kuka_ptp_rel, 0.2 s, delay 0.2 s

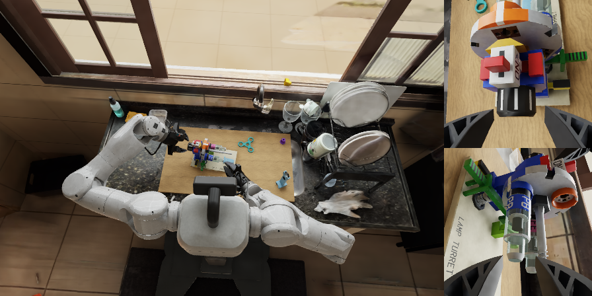R joints 71 30 -128 -139 -43 22 0, 317 -35 103, 74 62 -25, 37 -6 93, 28. L joints 32 -18 -34 -114 -20 23 -68, 389 167 153, 17 -51 -85, -96 12 -26, 54. Camera -178 -25 1209, 47 2 -88, 6 -100 1

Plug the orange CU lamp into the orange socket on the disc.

R: PTP_REL {A1 0.08, A2 0.02, A3 0.02, A4 0.00, A5 0.03, A6 -0.01, A7 0.08}
R: GRIP(28.2)
L: GRIP(53.9)
